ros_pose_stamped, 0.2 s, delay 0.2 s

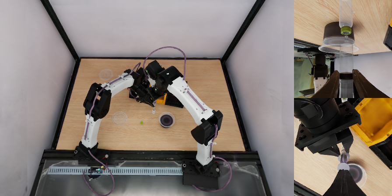R 304 -19 229, 19 17 -97, 64 -77 -1, 0. L 308 -11 115, -34 -70 -63, 89 -45 1, 15. Camera -133 -22 968, 49 5 -87, 11 -99 0
right_pose: {position: {x: 0.3042, y: -0.0195, z: 0.2288}, orientation: {x: -0.932, y: -0.338, z: -0.121, w: 0.049}}
right_gripper: {position: 0.0000}
left_pose: {position: {x: 0.3084, y: -0.0113, z: 0.1150}, orientation: {x: 0.769, y: 0.471, z: -0.364, w: 0.230}}
left_gripper: {position: 0.0151}

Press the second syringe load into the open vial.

right_pose: {position: {x: 0.3039, y: -0.0186, z: 0.2205}, orientation: {x: -0.933, y: -0.335, z: -0.121, w: 0.054}}
left_gripper: {position: 0.0000}
